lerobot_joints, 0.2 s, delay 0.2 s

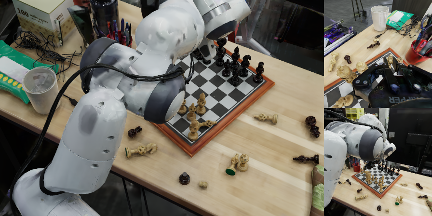R joints -15 33 12 -89 32 83 43, 548 110 109, -49 63 -60, 80 60 -3, 20. Camera -239 -382 1156, 51 29 -81, 48 -88 -1
{"j1.pos": -14.8, "j2.pos": 33.1, "j3.pos": 11.7, "j4.pos": -88.5, "j5.pos": 31.7, "j6.pos": 83.5, "j7.pos": 43.2, "grip.pos": 23}

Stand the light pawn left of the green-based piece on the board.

{"j1.pos": -14.8, "j2.pos": 39.9, "j3.pos": 11.8, "j4.pos": -83.5, "j5.pos": 34.0, "j6.pos": 81.0, "j7.pos": 41.3, "grip.pos": 0}
